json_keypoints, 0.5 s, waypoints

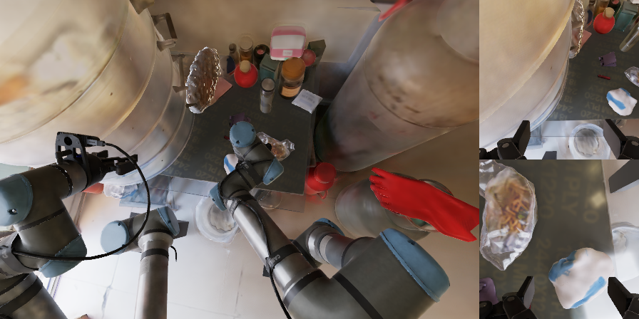R 375 -98 637, -1 0 -100, -98 19 1, 87. L 261 229 954, 50 0 -87, 0 -100 0, 88. Camera 157 -179 1573, 22 11 -97, 16 -98 -8
{"right": {"points": [376.3, -98.1, 756.6, 427.6, -108.6, 636.0, 322.2, -87.7, 637.2]}, "left": {"points": [201.2, 229.9, 1057.7, 260.9, 175.5, 954.0, 261.2, 283.1, 953.5]}}

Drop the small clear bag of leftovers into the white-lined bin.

{"right": {"points": [445.7, -204.7, 712.0, 497.1, -214.8, 591.5, 391.9, -194.1, 592.6]}}
